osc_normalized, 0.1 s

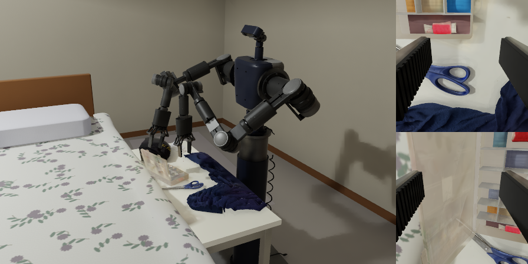R 559 -29 167, 31 15 -94, -86 -37 -34, 59. L 427 60 145, -1 -1 -100, -92 -40 1, 53. Camera 948 1676 879, -32 -88 -34, -94 34 0

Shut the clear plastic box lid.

[0.007, 0.022, 0.025, 0.004, -0.008, 0.005, -0.62, 0.000, -0.006, 0.023, -0.002, -0.005, -0.002, -0.44]
